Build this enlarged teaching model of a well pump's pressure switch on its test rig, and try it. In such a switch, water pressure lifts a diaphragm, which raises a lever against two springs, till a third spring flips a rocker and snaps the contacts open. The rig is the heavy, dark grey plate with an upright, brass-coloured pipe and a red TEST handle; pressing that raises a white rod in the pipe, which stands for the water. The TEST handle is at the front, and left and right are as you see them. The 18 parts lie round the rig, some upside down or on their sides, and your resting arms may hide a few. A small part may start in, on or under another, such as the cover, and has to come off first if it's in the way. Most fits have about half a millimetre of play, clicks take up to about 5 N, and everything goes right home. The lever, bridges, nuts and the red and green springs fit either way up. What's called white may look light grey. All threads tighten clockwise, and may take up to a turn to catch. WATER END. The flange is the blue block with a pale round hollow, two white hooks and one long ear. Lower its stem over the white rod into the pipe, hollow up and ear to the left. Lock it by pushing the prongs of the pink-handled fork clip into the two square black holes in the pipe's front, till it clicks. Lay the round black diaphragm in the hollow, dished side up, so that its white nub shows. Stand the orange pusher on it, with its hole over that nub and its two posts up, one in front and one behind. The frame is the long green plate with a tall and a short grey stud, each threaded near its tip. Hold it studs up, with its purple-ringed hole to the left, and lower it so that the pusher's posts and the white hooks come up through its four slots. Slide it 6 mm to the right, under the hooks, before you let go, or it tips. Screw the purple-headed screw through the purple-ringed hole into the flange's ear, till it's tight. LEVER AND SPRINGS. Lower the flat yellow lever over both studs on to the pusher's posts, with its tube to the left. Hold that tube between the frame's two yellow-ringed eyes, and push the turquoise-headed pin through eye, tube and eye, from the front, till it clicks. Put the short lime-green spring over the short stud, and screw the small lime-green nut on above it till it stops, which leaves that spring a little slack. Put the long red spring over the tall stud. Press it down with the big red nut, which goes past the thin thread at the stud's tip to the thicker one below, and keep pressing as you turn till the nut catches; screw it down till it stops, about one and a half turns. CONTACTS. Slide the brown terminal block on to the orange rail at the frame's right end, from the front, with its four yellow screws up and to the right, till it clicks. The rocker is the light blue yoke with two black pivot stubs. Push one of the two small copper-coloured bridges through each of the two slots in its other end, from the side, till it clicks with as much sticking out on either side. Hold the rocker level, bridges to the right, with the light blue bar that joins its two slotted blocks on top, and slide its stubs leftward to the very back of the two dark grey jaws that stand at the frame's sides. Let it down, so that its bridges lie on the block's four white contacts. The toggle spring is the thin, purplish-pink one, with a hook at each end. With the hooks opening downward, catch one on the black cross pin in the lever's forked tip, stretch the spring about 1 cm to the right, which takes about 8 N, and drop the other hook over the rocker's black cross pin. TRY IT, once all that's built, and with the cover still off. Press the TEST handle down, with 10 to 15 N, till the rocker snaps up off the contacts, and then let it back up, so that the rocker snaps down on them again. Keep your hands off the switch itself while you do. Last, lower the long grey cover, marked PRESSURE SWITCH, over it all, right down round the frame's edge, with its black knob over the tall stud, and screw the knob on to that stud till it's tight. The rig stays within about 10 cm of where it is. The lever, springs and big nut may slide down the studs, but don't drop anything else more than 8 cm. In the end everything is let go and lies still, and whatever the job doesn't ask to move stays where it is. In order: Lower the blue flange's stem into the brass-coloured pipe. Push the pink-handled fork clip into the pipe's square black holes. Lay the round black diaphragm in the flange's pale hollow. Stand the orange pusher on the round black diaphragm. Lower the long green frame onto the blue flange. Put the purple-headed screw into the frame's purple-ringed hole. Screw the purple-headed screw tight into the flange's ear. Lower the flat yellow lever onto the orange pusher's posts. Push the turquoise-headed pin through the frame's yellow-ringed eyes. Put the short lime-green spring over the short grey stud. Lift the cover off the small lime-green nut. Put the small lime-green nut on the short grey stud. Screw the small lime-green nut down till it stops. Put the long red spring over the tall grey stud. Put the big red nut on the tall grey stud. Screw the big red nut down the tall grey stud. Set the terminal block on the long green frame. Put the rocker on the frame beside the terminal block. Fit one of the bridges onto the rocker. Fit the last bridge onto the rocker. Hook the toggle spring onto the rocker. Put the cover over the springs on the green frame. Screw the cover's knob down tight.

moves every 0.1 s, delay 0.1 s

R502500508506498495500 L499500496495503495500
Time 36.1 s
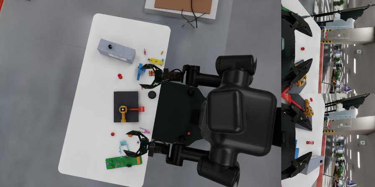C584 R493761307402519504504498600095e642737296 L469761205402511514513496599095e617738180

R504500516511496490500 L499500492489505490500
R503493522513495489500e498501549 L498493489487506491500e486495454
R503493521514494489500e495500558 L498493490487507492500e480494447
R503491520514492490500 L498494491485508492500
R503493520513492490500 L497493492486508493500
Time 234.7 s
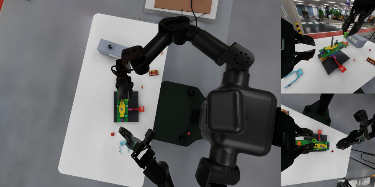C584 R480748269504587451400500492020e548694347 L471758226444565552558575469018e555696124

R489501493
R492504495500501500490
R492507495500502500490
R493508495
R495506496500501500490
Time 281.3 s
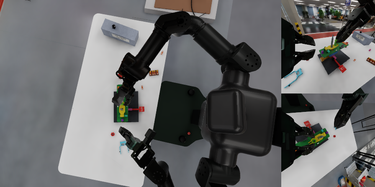C584 R472761264474587458415500553027e541668343 L471758226444565552558575469018e555697124

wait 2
R500500500500493500500
R500499500499485500500
R498500502500483500500
R498501503501483500500
R498501502501483501500
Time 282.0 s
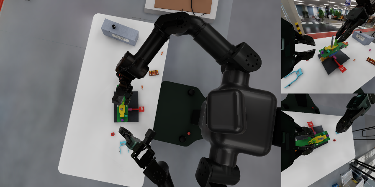C584 R472760263484586452406501533027e541667342 L471758226444565552558575469018e555697124

R498501502501484501500
R499502502501484500500
R498501502501483500500
R498502502501483500500
R498503502500484500500
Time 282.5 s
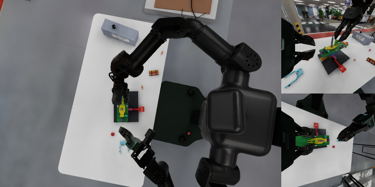C584 R472760263498586450400500505027e539667338 L471758226444565552558575469018e555697124

R498503502500484500500
R498503502501483500500
R498502501501483500500
R498502502501484500500
R497502502501484500500
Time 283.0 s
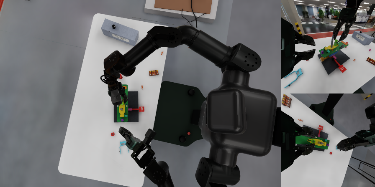C584 R473760263516586452405501469027e534673330 L471758226444565552558575469018e555697124

R497502501500483500500
R497501500500491501500
R496502500
hold
hold
